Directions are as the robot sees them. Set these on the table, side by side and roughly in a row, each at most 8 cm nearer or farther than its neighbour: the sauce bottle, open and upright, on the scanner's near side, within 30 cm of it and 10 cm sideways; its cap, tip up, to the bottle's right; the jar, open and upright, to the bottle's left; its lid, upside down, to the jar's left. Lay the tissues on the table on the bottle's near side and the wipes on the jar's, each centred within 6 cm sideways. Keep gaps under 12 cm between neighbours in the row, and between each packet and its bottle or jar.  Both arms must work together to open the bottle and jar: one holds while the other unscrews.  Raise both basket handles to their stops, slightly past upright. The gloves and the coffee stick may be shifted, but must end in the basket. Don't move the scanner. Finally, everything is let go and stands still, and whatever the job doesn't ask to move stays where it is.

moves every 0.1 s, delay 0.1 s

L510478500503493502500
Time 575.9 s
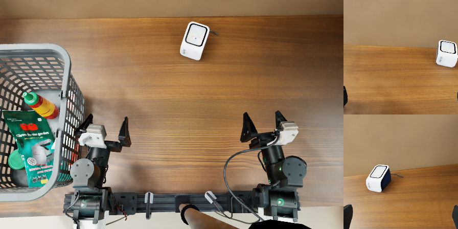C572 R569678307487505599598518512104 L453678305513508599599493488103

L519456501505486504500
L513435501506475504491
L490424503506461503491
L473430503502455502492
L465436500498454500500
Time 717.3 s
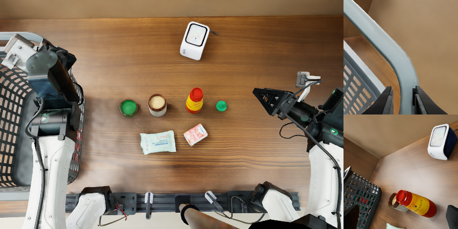C572 R564663320428526565557575533090 L419633337450523584570453554017

L500490478523501500500
L500492477523501500500
L500494476522501500500
L500496476522500500500
L500498475523500500500
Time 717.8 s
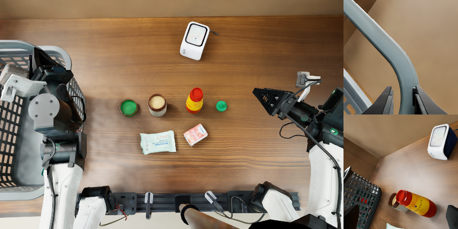C572 R564663320428526565557575533090 L420625326450487586571437531017

L500500474523500500500
L500502474522501500500
L500504484513501500500
L500505486512501500500
L499506485513500500500
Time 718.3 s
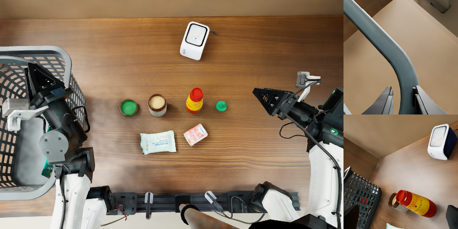C572 R564663320428526565557575533090 L420622315451460577571431510017

L499507485513500500500
L499507492507501500500
L499507494506500500500
L499507493506500500500
L499508493506500500500
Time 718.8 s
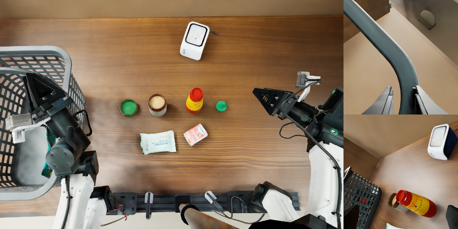C572 R564663320428526565557575533090 L420622310451448570572430498017

L499508493506500500500
L499508493505500500500
L499508493505500500500
L499508495503500500500
L499507498
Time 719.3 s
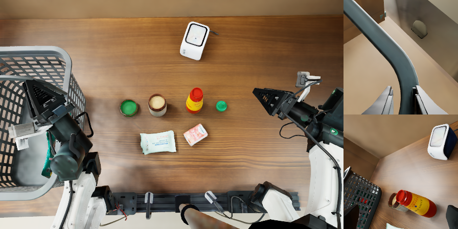C572 R564663320428526565557575533090 L421623306451441564572431491017

L498507499
L498507499
L499507500
L498507499
L498506500
L498506501
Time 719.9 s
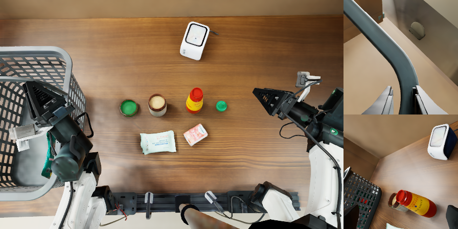C572 R564663320428526565557575533090 L421623306452440564572431489017

L498506501
L498506501
L498505500
L498504500
L498504500
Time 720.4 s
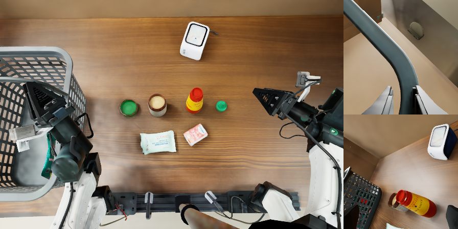C572 R564663320428526565557575533090 L421623305453439564572432488017

L498504500
L498504500
L498504500
L498504500
L498504500
L498504501
L498504501
L498503500
L498503500
L498503501
L498504501
L498503500
L498503500499499499520
L498504501499499499520
L499499501500499500510
L502493500
L502494500
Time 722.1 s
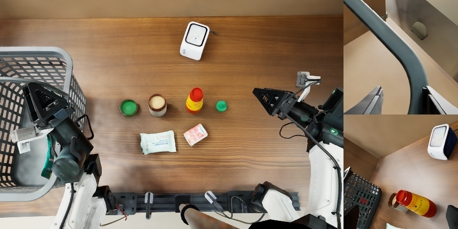C572 R564663320428526565557575533090 L420625305451441564571431491036

L502494500
L500494491
L498494482
L488495481494498496500
L481495481489497493500
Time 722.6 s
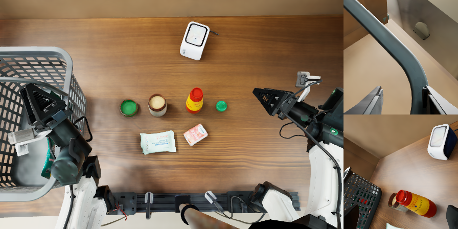C572 R564663320428526565557575533090 L419625304450442564572431494036

L479486480490496491500
L480471477495497491500
L482474481493498490500
L483476482492498490500
L485476483493499491500
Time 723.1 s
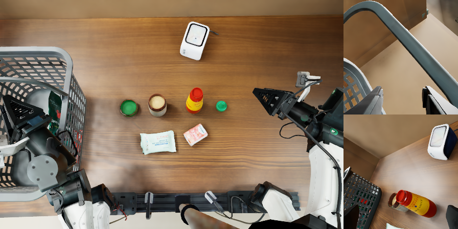C572 R564663320428526565557575533090 L406628296432474568558423528036

L486477484492499491500
L487480486490499490500
L486483489489499489500
L486486490488500489500
L486487490488500489500
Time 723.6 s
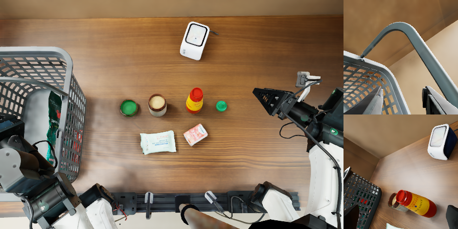C572 R564663320428526565557575533090 L396626287422502562539424552036

L487488489487500489500
L488489489486501490500
L488490486486501490500
L489492485486502490500
L492494482486503490500
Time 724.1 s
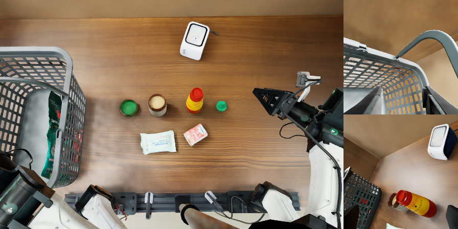C572 R564663320428526565557575533090 L388627278421534550517433572036

L495496481486504489500
L501498479488506490500
L504499480491508491500
L510502480494509492500
L512502483496510493500
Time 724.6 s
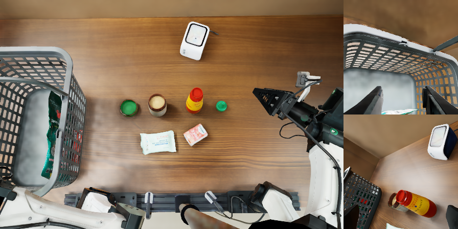C572 R564663320428526565557575533090 L386631265431561538500447585036

L514503484496510495500
L513504485496510497500
L513505484496509499500
L513506484496507501500
L513508484495506504500
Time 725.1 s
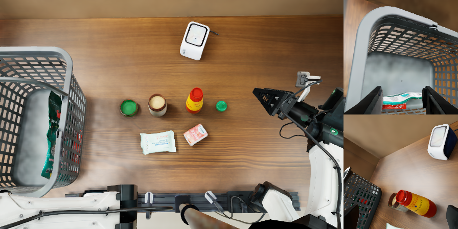C572 R564663320428526565557575533090 L391637254441573534495455589036

L513511485495505505500
L512510492497505503500
L511508495498504506500
L510509496498503506500
L509509495498502507500
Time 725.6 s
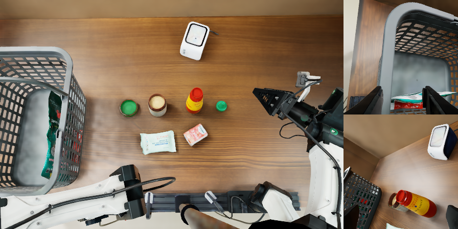C572 R564663320428526565557575533090 L395642246439574528496462592036

L506506497499502507500
L504502501500503506500
L502503502501503505500
L502503502501502506500
L504503501500501507500
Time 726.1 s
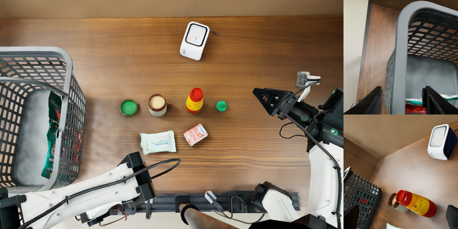C572 R564663320428526565557575533090 L398645242433571523497466594036

L504503502500501507500
L504503502501501507500
L503502503501501505500
L501500504502502504500
L500498506502503503500
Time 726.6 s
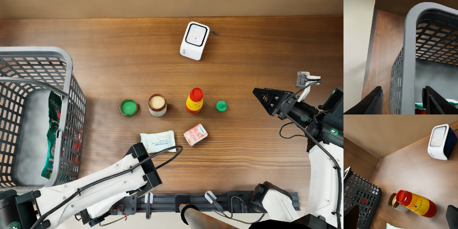C572 R564663320428526565557575533090 L399647241429567520496469595036

L500499506502503503500
L500499506503503502500
L500498506503502502500
L500498505502502502500
L500499504
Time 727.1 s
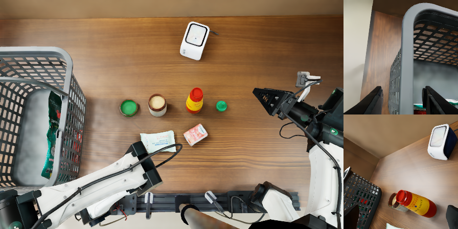C572 R564663320428526565557575533090 L399647241428566521499468595036

L500500502
hold
hold
hold
hold
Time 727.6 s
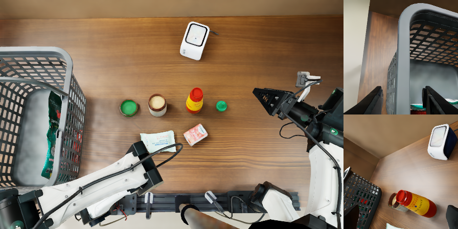C572 R564663320428526565557575533090 L399647242428565523500467594036

L497501500507500498500
L494502501514501497500
L492503502520502496500
L490503504523504496500
L490500506523505498500
L490499507524506499500
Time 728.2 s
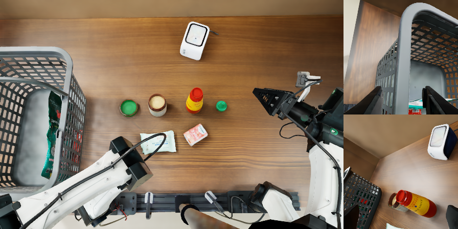C572 R564663320428526565557575533090 L397648241431563535496449586036

L492501507518505500500
L494503506512504501500
L497504506508503501500
L497505504507502501500
L497506502506501500500
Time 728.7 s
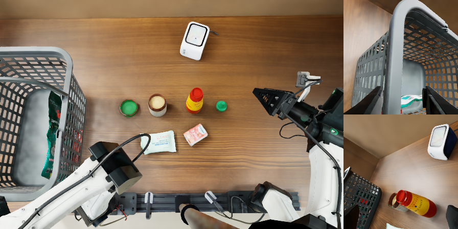C572 R564663320428526565557575533090 L395650243434557549498433575036

L497504501505501500500
L497502500503500500500
L497501499
hold
hold
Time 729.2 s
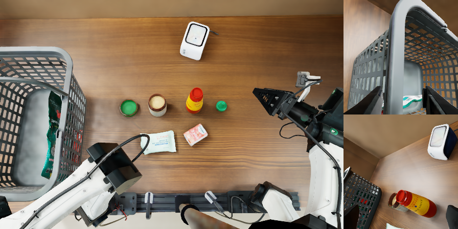C572 R564663320428526565557575533090 L394652244434555551499431573036

hold
L499506504
L499512508
L501510513
L503505517
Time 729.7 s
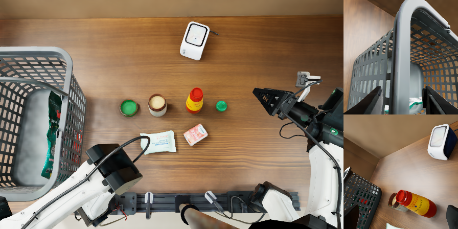C572 R564663320428526565557575533090 L393655244434554552500430571036

L503501511
L503502504501498496500
L503498504501499497500
L503494505
L503490506
